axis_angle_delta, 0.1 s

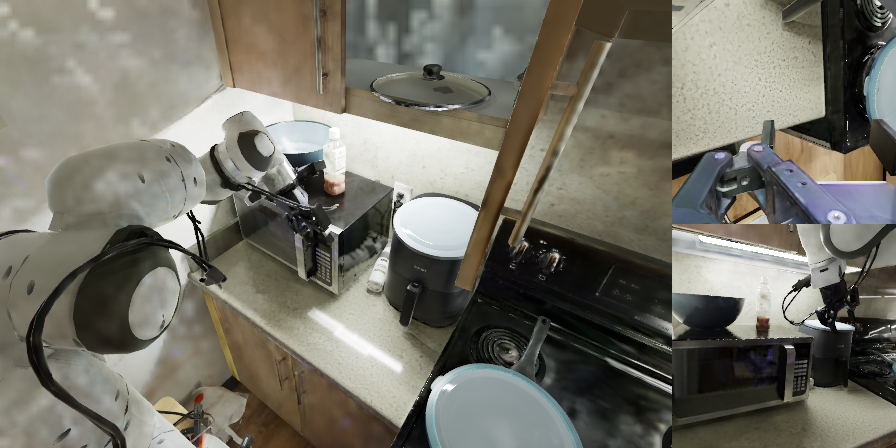R 518 45 341, 8 -56 -82, -14 -82 55, 70. Camera -5 -322 883, 68 42 -61, 53 -85 0

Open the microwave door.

position: 3.4 5.0 0.2; rotation: 0.99 -0.09 0.05 12.5; gripper: 7.0
